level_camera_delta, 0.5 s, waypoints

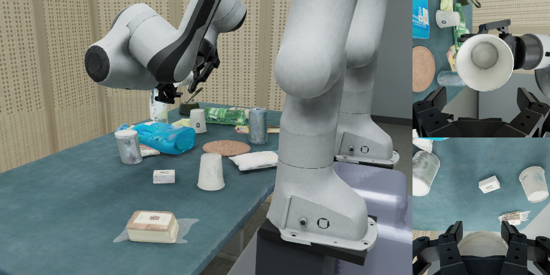R -67 199 1123, -30 72 -63, 90 0 -44, 47. L -70 155 1036, 43 20 88, 8 -98 19, 85. Camera 428, 0 30 95, 100 0 0

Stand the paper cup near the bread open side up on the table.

R503499500500500500501 L505505542501500501500
